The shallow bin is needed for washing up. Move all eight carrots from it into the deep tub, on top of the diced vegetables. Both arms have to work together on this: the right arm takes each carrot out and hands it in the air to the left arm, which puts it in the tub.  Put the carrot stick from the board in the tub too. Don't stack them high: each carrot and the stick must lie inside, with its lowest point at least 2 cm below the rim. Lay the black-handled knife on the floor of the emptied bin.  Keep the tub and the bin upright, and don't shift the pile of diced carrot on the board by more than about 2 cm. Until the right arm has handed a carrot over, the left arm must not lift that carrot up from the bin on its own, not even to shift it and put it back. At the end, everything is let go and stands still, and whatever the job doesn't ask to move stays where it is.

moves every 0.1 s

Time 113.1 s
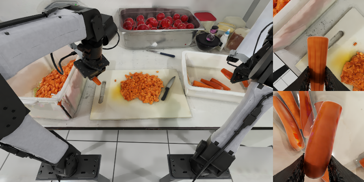C553 R615619357480598504577513562034 L455597344472594521571506570023

R466474498503506506490 L475451497502513507490
R466473499504506507490 L474451495502514507490
R465474499503507507490 L472450495501516507490
R462474498503508508490 L469446497501516507490
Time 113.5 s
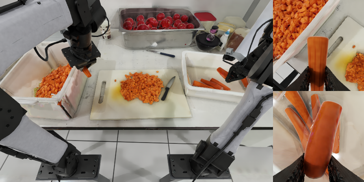C553 R607616356476597504580517557034 L449587346471592525579509561023

R455473498503510509490 L463449498500517508490
R449472498503511510490 L460455497498518508490
R447471499503512511490 L456467497496519508490
R447471501504513511490 L456474499494519507490
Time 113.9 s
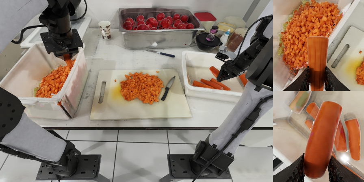C553 R594613354469595504584525548034 L435578349468591527585515551023

R448472501504514511490 L459481501493520506490
R448473501503515511490 L462484504493520505490
R449473502504515511490 L464490507492521504490
R449473502504515511490 L464492509492520504490
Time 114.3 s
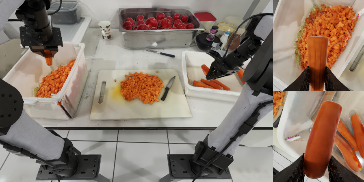C553 R580610353462592506587534536034 L420577349466591522589525538023

R449474502504515512490 L464491512493520503490
R449474503504514512490 L464489514494520503490
R449474503505514512490 L464488515495520503490
R449474502505515512490 L464489515495520503490
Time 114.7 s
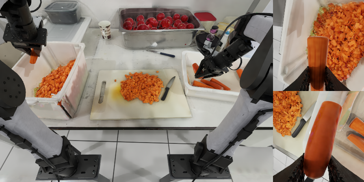C553 R568607352456590509588540525034 L408577352465592518592530524023

R450474502505515513490 L464492514495519504490
R450473503505515513490 L464495514496519504490
R450474504504515513490 L468505514497517503490
R450474503504515513490 L470511516500516503490
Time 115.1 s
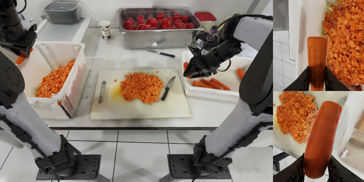C553 R553604351450586514587548510034 L395581354465593513593535507023

R450474503504515513490 L477519517502513502490
R451473503505515514490 L483528516503510501490
R451473504505515514490 L486532516504508501490
R452473505505514514490 L486531517506507501490
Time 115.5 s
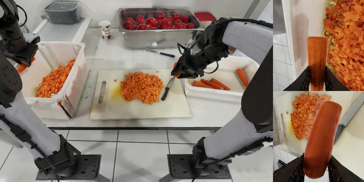C553 R539601350446582519583555497034 L389594354466593510594535498023

R452473505505514514490 L486529518508506502490
R452472505506514514490 L487527519509505502490
R452471505506515515490 L490528518509504502490
R453470506506515515490 L492527518510504502490
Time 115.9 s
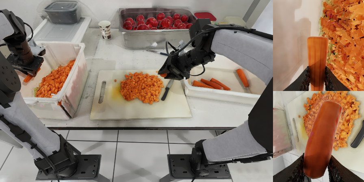C553 R526600348443578524578561487034 L387606354466593511594535496023

R467473509507511512490 L494515518509503501490
R471474510507511510490 L494507518509503501490
R474475510508511509490 L494502519509502502490
R472476507508509508490 L496506514507502501490
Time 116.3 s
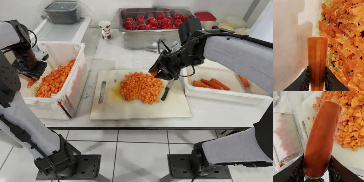C553 R515597348439574528570567476034 L387614355465593514593536496023

R480476507509507507490 L497504511506502500490
R484475509510507506490 L497501511506502500490
R486477509510506506490 L497500512505502500490
R485476507510505506490 L497500511505502500490
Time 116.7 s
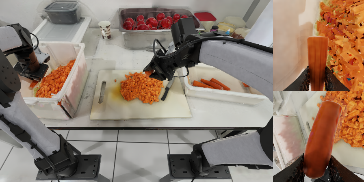C553 R510596348439572532566569471034 L386616356464592515593537496023

R486476507510504505490 L497500510505502499490
R487476507510504505490 L498501509504502499490
R487476507510504505490 L499503508503502499490
R488476506511504505490 L500503508503502499490
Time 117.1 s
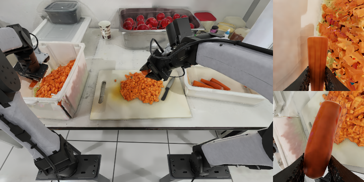C553 R507596348439572533564570468034 L386616356463591516593538497023

R489476506511503505490 L501504507503502498490
R492476506511502504490 L501504507502503498490
R494476507511501504490 L502503506502503498490
R495477507511501504490 L503502505501503497490
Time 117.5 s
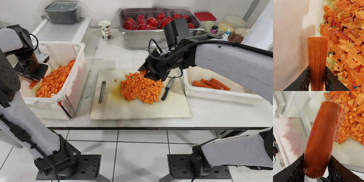C553 R505596348438571534562570466034 L385617357462591517592539498023

R495477507512500504490 L503502505501502497490
R495477506512500503490 L503502505501502497490
R495477506512499503490 L503502505501502497490
R496480505510499503490 L503500505501502498490
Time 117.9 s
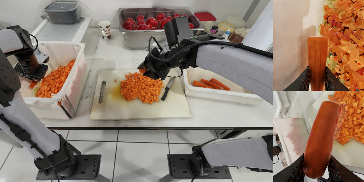C553 R504592348437568538561573470034 L384617357462591517592539497023

R498486505507500502490 L504499504501502498490
R499494504504500501490 L504499503
R499499502 L503499503
L503498503
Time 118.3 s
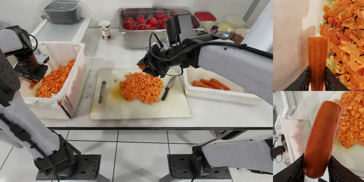C553 R504590350436565541560576473034 L384618357463591518592538497023

L503498502
L503498502
L502499501
L502499501
L502499501
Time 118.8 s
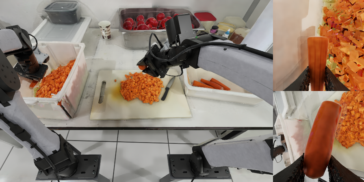C553 R504590350436565541560576473034 L384617358464591518593538497023

L502499501
L501499501
hold
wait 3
L501500500500500500514
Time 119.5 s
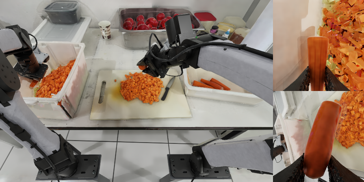C553 R504590350436565541560576473034 L385617358464591519593537497024

L501500500500500500512
L501500500500500500510
L503502499
L502502499
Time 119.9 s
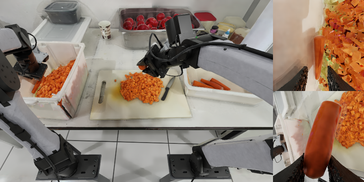C553 R504590350436565541560576473034 L384617358464591519593538497032

L502502499
L504488499
L505474499
L507450499
L506432497
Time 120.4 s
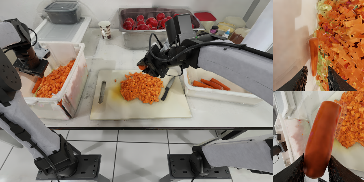C553 R504590350436565541560576473034 L389610360469593520594533493033

L506426492500497501500
L509430487499496500500
L521451483497497496500
L530468482496498494500
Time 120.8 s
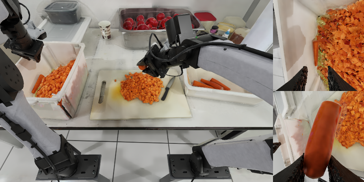C553 R504590350436565541560576473034 L395592363474594523595529490033

L534482483496498492500
L534484485498498492500
L532480489501498492500
L531477492502498492500
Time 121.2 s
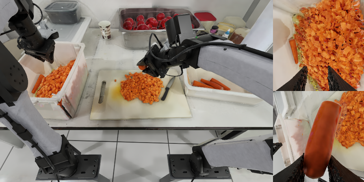C553 R504590350436565541560576473034 L410593361489598518598514485033

L531475494503498492500
L531474494504498493500
L532477494503498492500
L532477494503498492500
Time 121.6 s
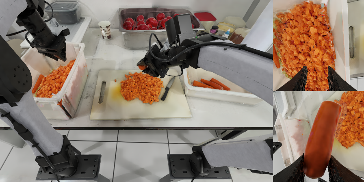C553 R504590350436565541560576473034 L423591361502598517598502481033

L532476495503498492500
L532477495503498492500
L532480495502498491500
L532482496501499491500
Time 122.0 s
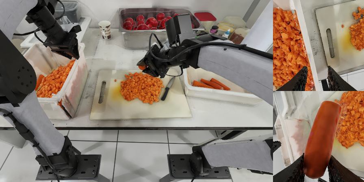C553 R504590350436565541560576473034 L438589361516597516597488477033

L532484497500499491500
L532486499499499490500
L532491500497499490500
L532496501495499490500
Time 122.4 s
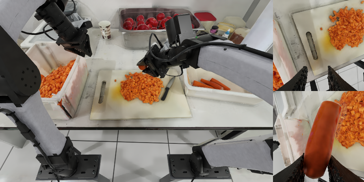C553 R504590350436565541560576473034 L454585361531594513592473473033

L533500502494499490500
L533502502493499490500
L533500503494499490534
L533499504494499490534
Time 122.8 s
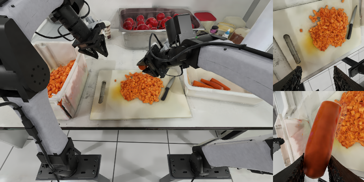C553 R504590350436565541560576473034 L468586360544590505587459472059

L534499504494500489517
L534500505494500489500
L534500505494500489500
L535500507495500489500
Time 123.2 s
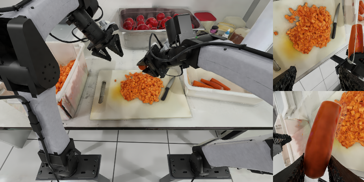C553 R504590350436565541560576473033 L482587359556583495579445472067

L536499509496500489500
L536499511497500488500
L522499513500499492500
L520498514500499493500
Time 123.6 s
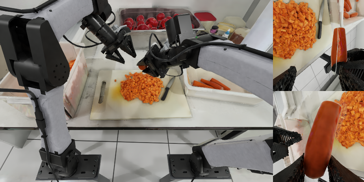C553 R504590350436565541560576473033 L494588358564575486571434474067

L519498515501498493500
L520499515501499493500
L513500513502499496500
L510500515502498497500
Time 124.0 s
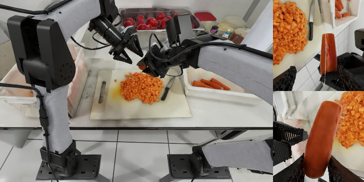C553 R504590350436565541560576473033 L501588358570569482565428476067

L507500516503498497500
L507500515503498497500
L506501514503498497500
L505501514503498498500
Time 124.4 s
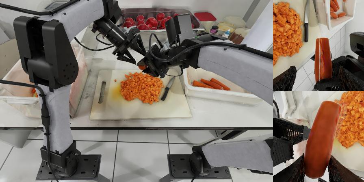C553 R504590350436565541560576473033 L505587358573565480562425477067

L505501515504498498500
L505502515503498499500
L505502515504498499500
L501501514504498499500
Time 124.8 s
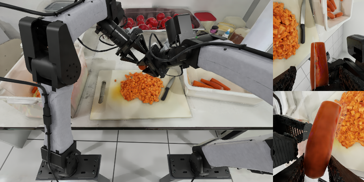C553 R504590350436565541560576473033 L508588358574563479560423478067

L498501514505498500500
L496501514504497501500
L495502514504497501500
L495502514504497502500
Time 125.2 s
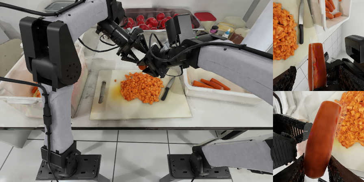C553 R504590350436565541560576473033 L509587358575562479558422478067

L495502514505498502500
L495502513504498502500
L495503509503498502500
L495503506502498502500
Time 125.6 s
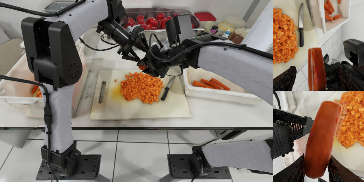C553 R504590350436565541560576473033 L510587360576562480558422477067

L494503504502499502500
L495503502
L496502501
L498501499
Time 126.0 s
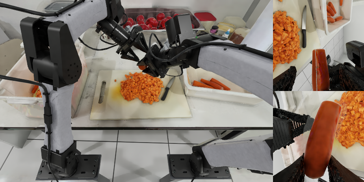C553 R504590350436565541560576473033 L509588362575564482560423476067

hold
hold
hold
hold
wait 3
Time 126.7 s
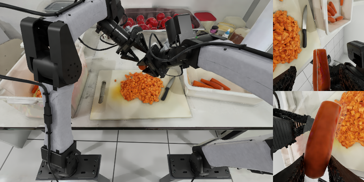C553 R504590350436565541560576473033 L508588362575564482560423476067

hold
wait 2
L510506495
L520513492
L519509493
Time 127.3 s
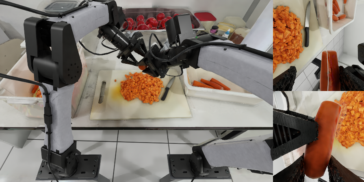C553 R504590350436565541560575473033 L509593361574564480561423479067

L516495497504499499500
R499496503 L509486501505499499500
R499496503 L504484501504498499500
R499496503 L503484500504498499460
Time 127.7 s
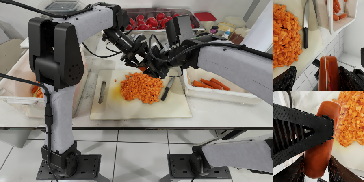C553 R504591349437566541561575472033 L513595359574563479560423478058

R499496503 L503484500504498499460
R500496503 L501488501504498500460
R501497503 L498498502501498501470
R501499502 L498501501499499501471
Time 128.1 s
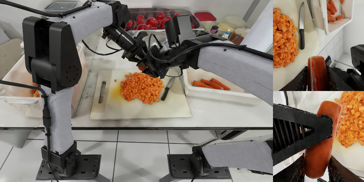C553 R504590349436565541561575474033 L514592359575564482559423475029

R501499502 L498501501499499501471
hold
R500499501499500500524
R500499501499500500524
R500499501499500500520
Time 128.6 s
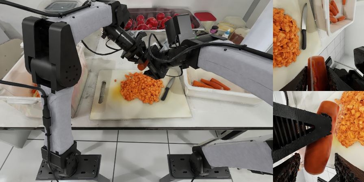C553 R504590349436565541561575474055 L513592360574565483561425477029

L501498498
R501503500 L503497497
R501504500 L504497497
R509495496 L495496498501501501490
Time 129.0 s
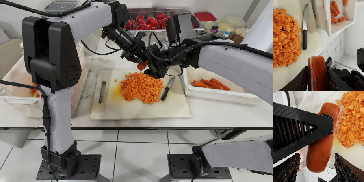C553 R504589349436565542560576475056 L512592360574566483562425477029

R517486493 L486496499502500504490
R527484492500497498500 L473494499504498508490
R533485490502493496500 L461492499505497513490
R536495488503488494500 L453489497507497515490
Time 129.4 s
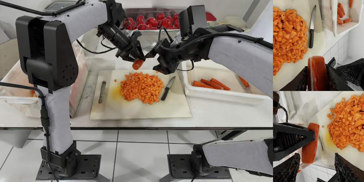C553 R512586352439566543561574472056 L507593361570570486566429478029

R535505487503483492500 L451489496507497517490
R533513487502480491500 L451490496507497518490
R531518489502479490500 L451492496506497518490
R530521489501478490487 L450493497506497519490
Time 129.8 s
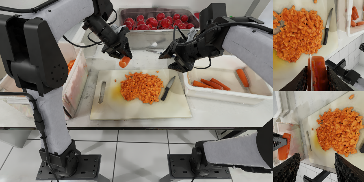C553 R529587353442571540572568483053 L491590362558581496579442479029

R530521488501478491488 L449493497506497519490
R530519489502478491493 L449493497506498519490
R530518490502478492500 L449492496506498519490
R529518490501478492500 L449492497506498519490
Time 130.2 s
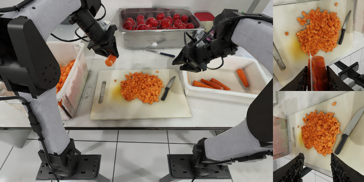C553 R543593354446577534581559497044 L477589363544590503588457481029

R529517490501478492500 L449491496506498520490
R529517490501478492500 L449491497506497520490
R530518489501479492500 L448491497506497520490
R532519489500480491500 L448491497506497520490
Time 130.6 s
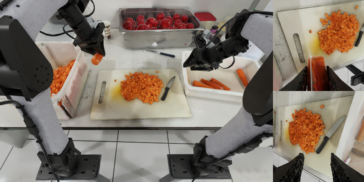C553 R555596356448580530586550513044 L463587363529595510595473484029

R532521489499480490500 L447491497506497520490
R533521490499480490500 L447493497505498520490
R533521490499481490500 L447495496504498520490
R533521489498481491500 L447497496502498518490
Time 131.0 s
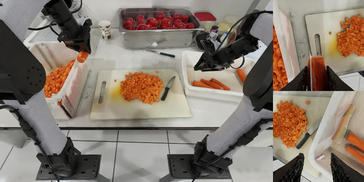C553 R569601358454585527588538528044 L449584364514597518599488488029

R532521489498481491500 L447499496502499517490
R532521490498481491500 L448501496501499515490
R531521489497482491500 L449502496500500514490
R531521489497482492500 L450502498500501513490
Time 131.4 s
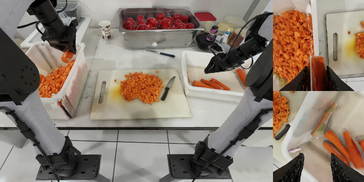C553 R581606359461588525587527540044 L436584363504598519600498492029

R532521490497482492500 L450502499501501513490
R532521490497482492500 L450502500501501513490
R531522490497482492500 L449502502501501513490
R530522490496482492500 L449502504501501513490
